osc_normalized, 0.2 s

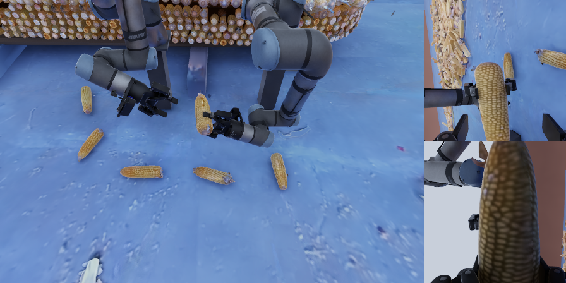R -456 61 367, -5 90 44, -2 44 -90, 62. L -449 166 415, -5 -83 -55, 9 54 -83, 88. Camera -1083 25 1047, 61 -1 -79, 0 -100 1

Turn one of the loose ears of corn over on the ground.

[0.000, 0.000, 0.000, 0.000, 0.000, 0.000, 0.51, 0.071, -0.091, -0.036, -0.060, 0.019, 0.073, -1.00]
